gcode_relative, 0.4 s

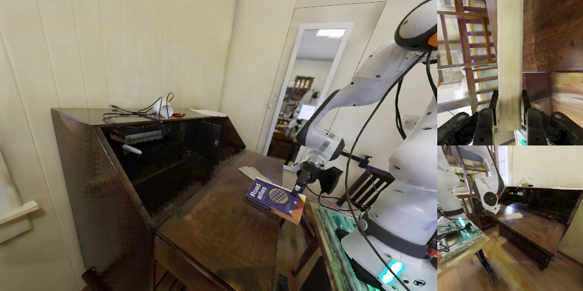R 243 -51 82, 34 84 -42, -16 -39 -91, 30. Camera 391 488 385, 32 -89 -32, -91 -38 17

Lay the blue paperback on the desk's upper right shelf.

G91 G1 X-0.4 Y-0.1 Z0.2 A0.0 B0.0 C0.1 S0.0
